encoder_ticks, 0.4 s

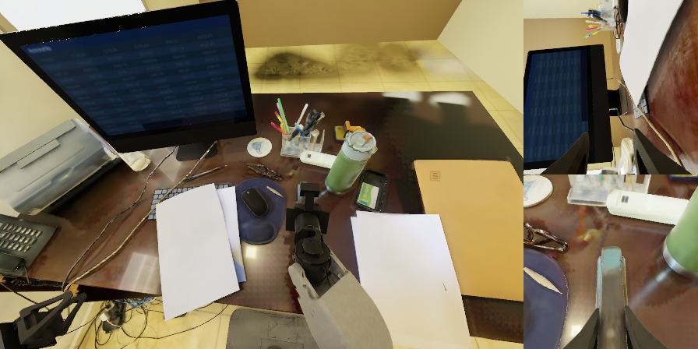R joints 7 -9 30 113 -28 -41 -44, 514 -45 74, 82 -3 -58, -2 -100 2, 19. L joints -59 29 37 -103 -77 -53 -40, 233 492 110, 80 -59 -10, -8 7 -99, 35. Camera 301 18 586, 51 12 -85, 9 -99 -8
2128,1943,2391,3332,1731,1587,1545,19,1375,2376,2465,874,1170,1447,1596,35

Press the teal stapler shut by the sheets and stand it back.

2133,1962,2381,3346,1750,1579,1555,0,1375,2376,2465,874,1170,1447,1596,36
